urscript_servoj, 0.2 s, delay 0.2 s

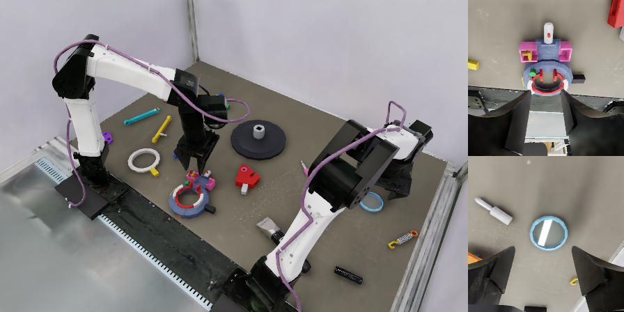R joints -14 119 92 -43 -11 -27, 437 -393 59, 36 11 -93, 27 -96 -1, 87. L joints -51 99 75 -63 -3 -64, 172 52 99, 7 -2 -100, 21 -98 3, 45. Camera -230 -399 776, 54 42 -73, 60 -80 -1
servoj([-0.2392, 2.0715, 1.6083, -0.7511, -0.1882, -0.4773]) # right
rq_move(0) # right
servoj([-0.8981, 1.7203, 1.3017, -1.1018, -0.0523, -1.1137]) # left
rq_move(124) # left

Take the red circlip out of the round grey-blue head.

servoj([-0.2447, 2.1307, 1.6914, -0.8100, -0.1611, -0.5197]) # right
servoj([-0.9264, 1.7569, 1.3194, -1.1397, -0.0073, -1.1519]) # left
rq_move(126) # left
